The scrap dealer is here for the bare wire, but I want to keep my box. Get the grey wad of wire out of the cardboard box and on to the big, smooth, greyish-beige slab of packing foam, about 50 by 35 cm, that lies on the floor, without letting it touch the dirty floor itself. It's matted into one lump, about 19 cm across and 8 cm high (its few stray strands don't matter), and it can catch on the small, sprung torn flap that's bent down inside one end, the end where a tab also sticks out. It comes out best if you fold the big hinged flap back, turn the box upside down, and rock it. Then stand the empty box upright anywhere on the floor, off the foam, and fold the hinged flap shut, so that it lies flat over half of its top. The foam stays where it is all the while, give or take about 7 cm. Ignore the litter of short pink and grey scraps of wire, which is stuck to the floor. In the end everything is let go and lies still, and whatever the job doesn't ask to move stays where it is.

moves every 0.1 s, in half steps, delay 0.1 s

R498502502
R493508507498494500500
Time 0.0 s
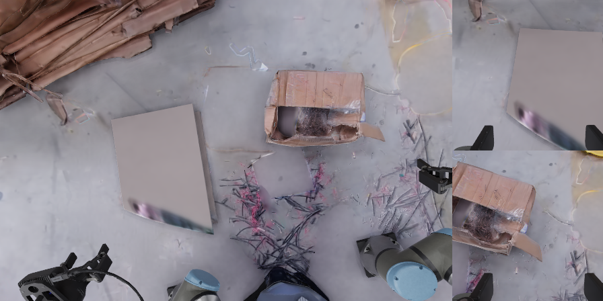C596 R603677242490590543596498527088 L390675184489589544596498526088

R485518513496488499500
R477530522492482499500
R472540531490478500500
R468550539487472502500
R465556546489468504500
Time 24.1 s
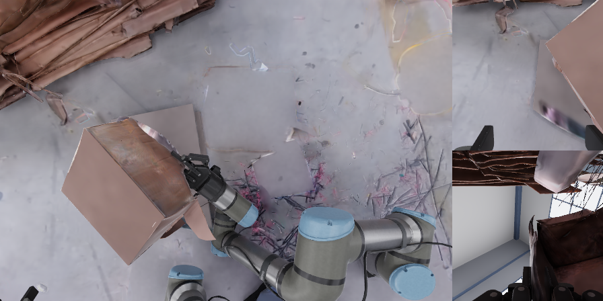C596 R437695244431463563430509429016 L368643172489589544596498526088

hold
hold
hold
hold
hold
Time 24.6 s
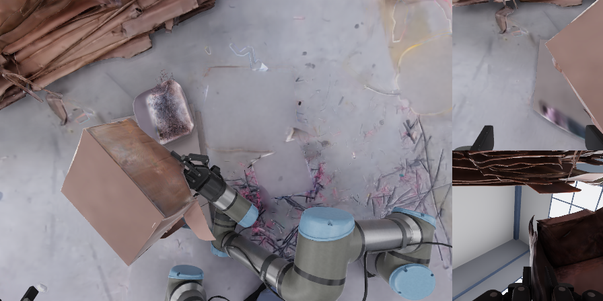C596 R437694244431463562431509429016 L368643172489589544596498526088

hold
R515456505
R529412510502500498490
R559384509507500493490
R576394506512500490490
R591404503515502487490
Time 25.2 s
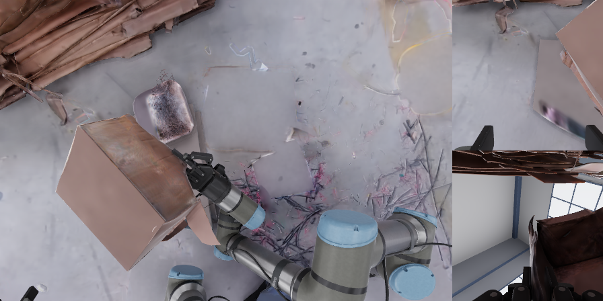C596 R446678246430464561431514429016 L368643172489589544596498526088

R591406503515500487490
R589408505515502485490
R586410506517500483490
R572424518521504477490
R562436528523504474490
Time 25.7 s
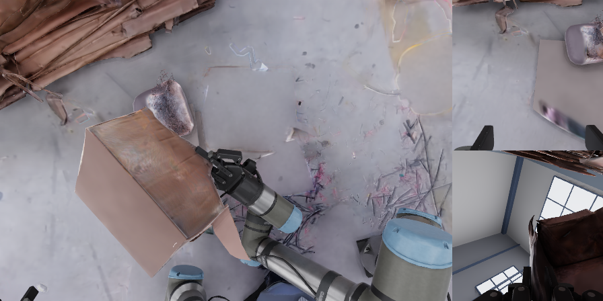C596 R463659247426465558433530432016 L368643172489589544596498526088

R550446538526508468490
R547450542529508467490
R545452543531510467490
R544454545531508467490
R544454545529508467490
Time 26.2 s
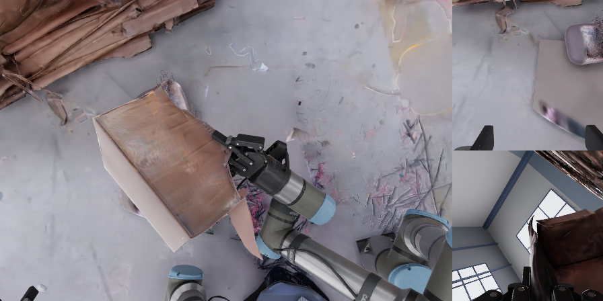C596 R475647255422472555440559445016 L368643172489589544596498526088

R546452545529508467490
R545450543529508467490
R545450543531508467490
R544450545531508467490
R544452545531510467490
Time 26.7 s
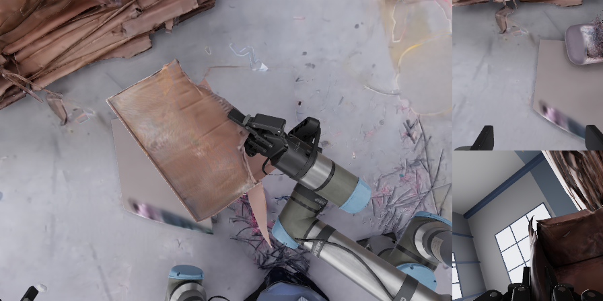C596 R486636266418481555459585467016 L368643172489589544596498526088

R529468528518506479490
R512484510508502491490
hold
hold
hold
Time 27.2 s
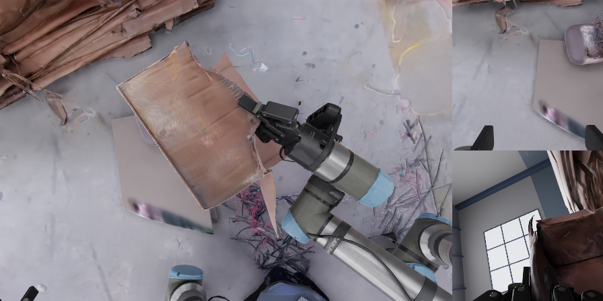C596 R490632270418485555466591475016 L368643172489589544596498526088

hold
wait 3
R500504502500502498490
R497516504503502494490
R493536507509506487490
R488558508514506480490
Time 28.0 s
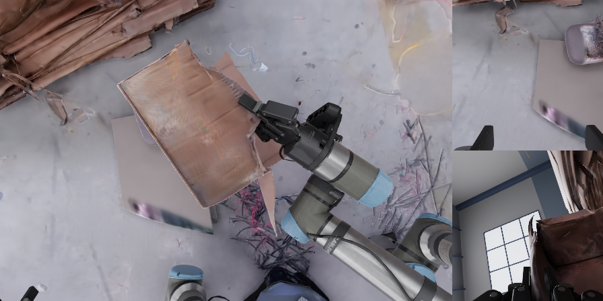C596 R489634270418485556468592477016 L368643172489589544596498526088

R486574512517508473490
R484588511521508465490
R483602513524510460490
R484616511527510454490
R488624510530508451490
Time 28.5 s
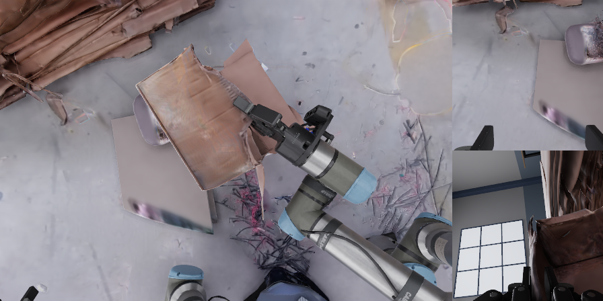C596 R486653274420497560493600495016 L368643172489589544596498526088

R491630506533506445490
R495636505533506443490
R497638504534504441490
R502640500534502439490
R507636497534498437490
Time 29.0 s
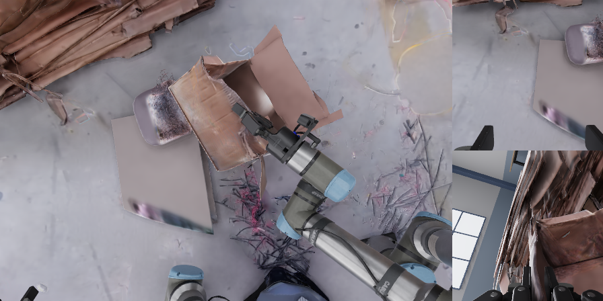C596 R485683275426515565536591521015 L368643172489589544596498526088

R511634494532496437490
R516626491532492439490
R518620489529492442490
R521612488528490446490
R523600488526490450490
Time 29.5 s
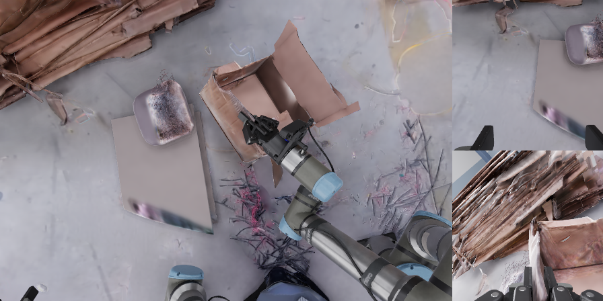C596 R489711274433531568570558542015 L368643172489589544596498526088

R523588488523490453490
R520572490518490461490
R516560491514492468490
R514546492511494476490
R509530496507496483490
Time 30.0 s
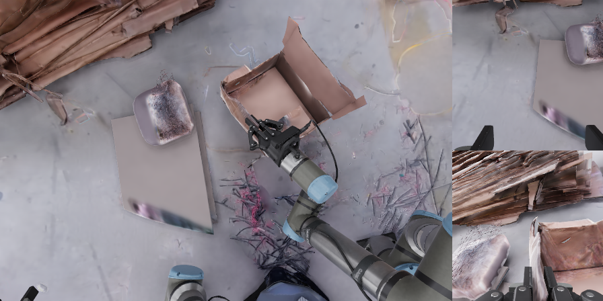C596 R493726272439540569579529553015 L368643172489589544596498526088

R505514497503498493490
R500506498
hold
hold
hold
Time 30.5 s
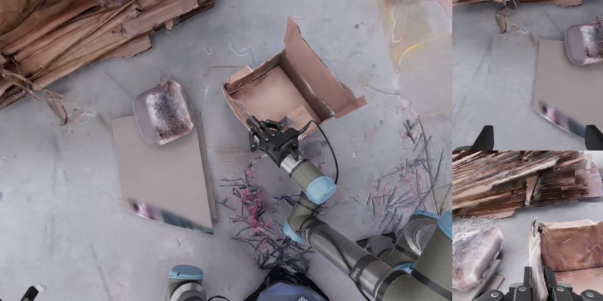C596 R494727271440541569580526555015 L368643172489589544596498526088

hold
R500502498508494500490
R500500498516488501490
R500500500514490501490
R502500502506496501490
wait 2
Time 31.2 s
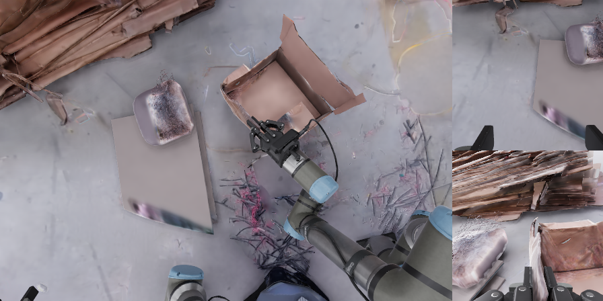C596 R494728271436536568577522560015 L368643172489589544596498526088

R500500500
R500502500
R500504500
R500506500
R500506500
R500506500
R500506500
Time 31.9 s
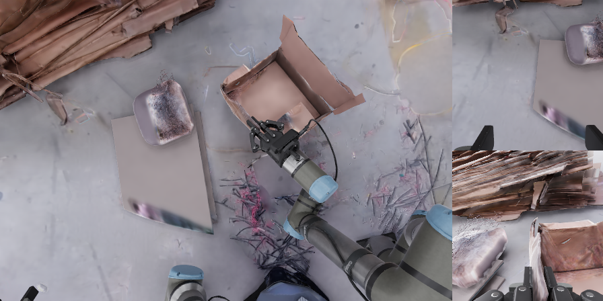C596 R494729271436536568577522560014 L368643172489589544596498526088

R502506500
R502506500
R502506500
R500506500
R500506500
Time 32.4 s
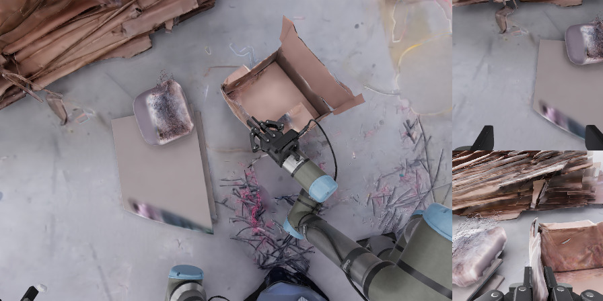C596 R494730271436536568577522560015 L368643172489589544596498526088

R500506500
R500506500
R500506500
R500506500
R500506500
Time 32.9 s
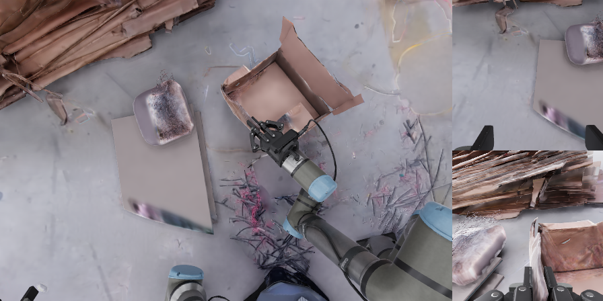C596 R494731271436536568577522560014 L368643172489589544596498526088

R500504500
R500504500
R500506500
R500506500
R500506500
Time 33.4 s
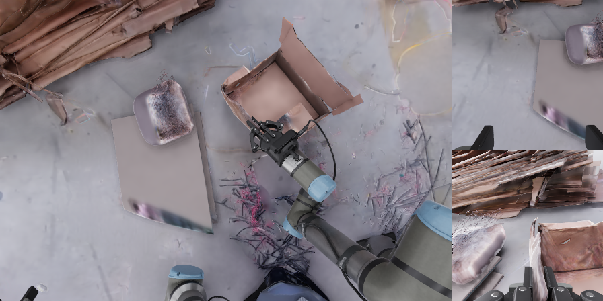C596 R494733271436536568577522560014 L368643172489589544596498526088

R500504500
R500506500
R502506500
R502506498
R502506498
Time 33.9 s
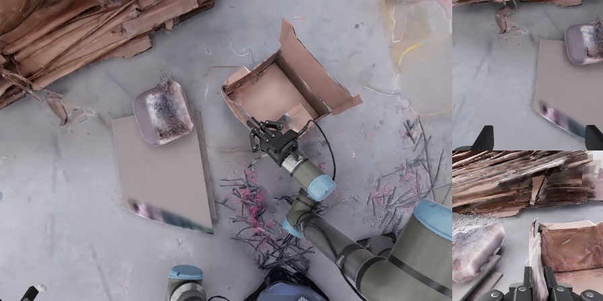C596 R494734271436536568577522560014 L368643172489589544596498526088

R500506500
R500508500
R500500500
hold
R500498500
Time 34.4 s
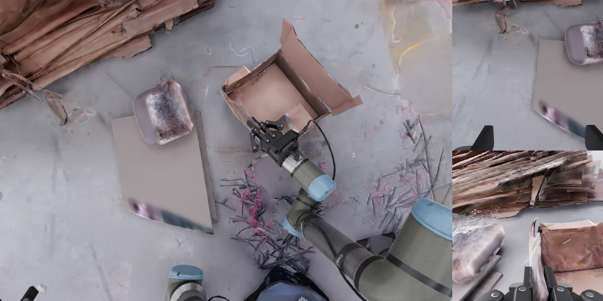C596 R494734271436535568577522560014 L368643172489589544596498526088

hold
R500498500500500500530
R500498500500500500530
R500498500500500500530
R500498500500500500518
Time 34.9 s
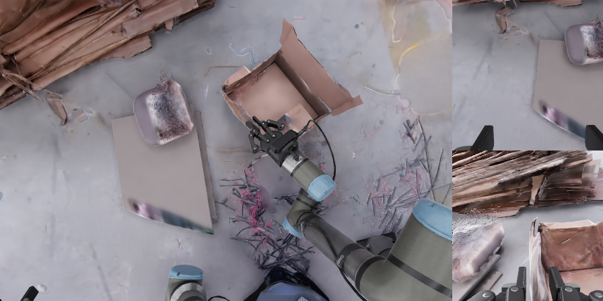C596 R494734271436536568577522560032 L368643172489589544596498526088

hold
hold
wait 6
R510458492
R519416483
R543396500497498495494
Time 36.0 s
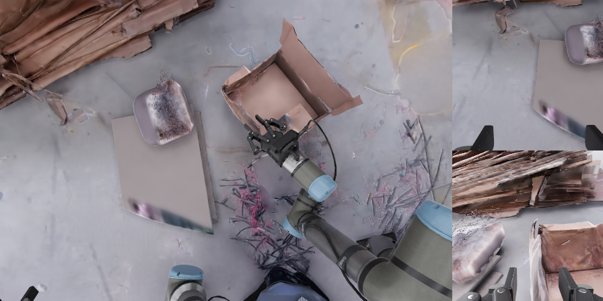C596 R495730271436536568577522560044 L368643172489589544596498526088

R555410523494498489495
R574426551491498482489
R577426557492498480494
R584432563490496480488
R582430562490496480493
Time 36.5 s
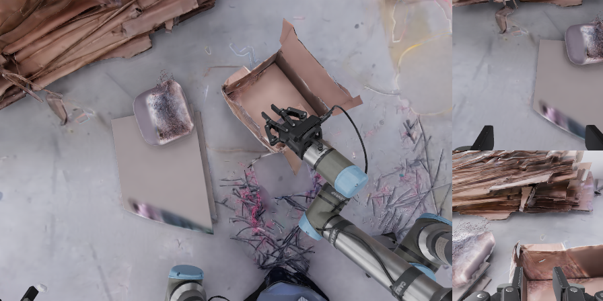C596 R509711278440546565578517560033 L368643172489589544596498526088

R584432563490496478487
R582432562492496478493
R582432562490496478487
R582430562490496480494
R582430562490498480488
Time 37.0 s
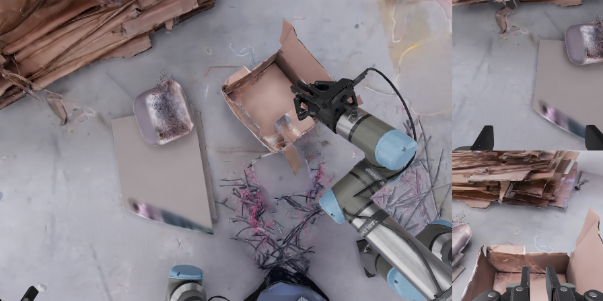C596 R527696292447561559578508562016 L368643172489589544596498526088

R584432563490496480493
R584432563490496478488
R583434565490496478493
R551460540494498487494
R521484518497500495500
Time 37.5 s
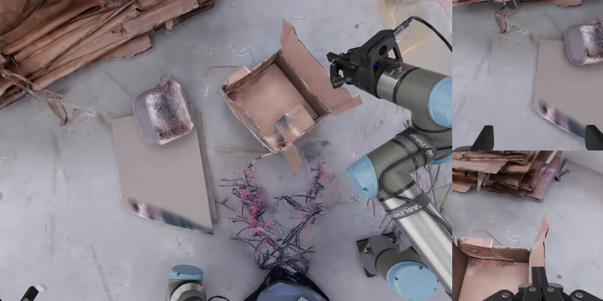C596 R546680306457573552577501563000 L368643172489589544596498526088

R498504500
hold
hold
R506548522495500495500
R525648560485502485500
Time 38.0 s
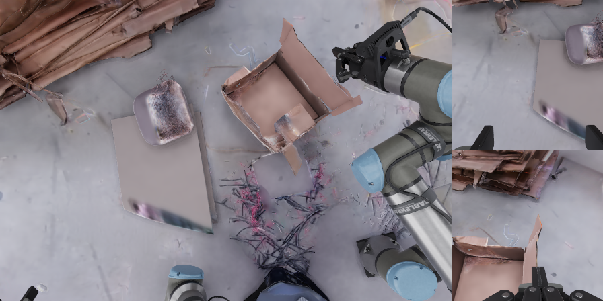C596 R547681307458575551577500563000 L368643172489589544596498526088

R549742587475504479500
R553730573475504481500
R534630535486502489500
R511538508
hold
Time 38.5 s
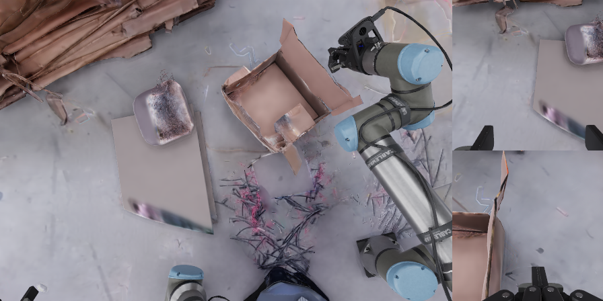C596 R555717320468585541579500562000 L368643172489589544596498526088

hold
hold
R491504494
R482510486
R475514481
R477514481
